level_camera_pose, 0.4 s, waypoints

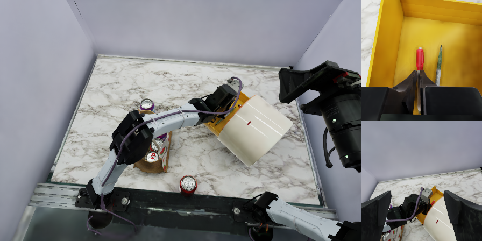R 263 313 281, -2 -2 100, 96 28 3, 90. L 196 734 470, 52 58 63, 77 1 -64, 6. Camera 855, 1 88 48, 100 -2 0
R566578320498498600596528503090 L549683368552558563577501436006

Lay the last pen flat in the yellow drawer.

L554682367558550565575498434000
